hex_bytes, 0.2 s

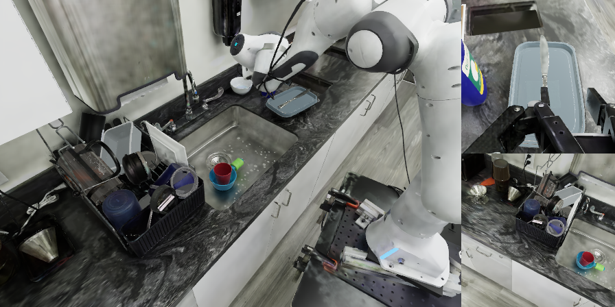R 229 577 983, 61 64 46, 60 0 -80, 40. Camera 784, 0 72 69, 100 0 0

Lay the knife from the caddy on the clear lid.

done
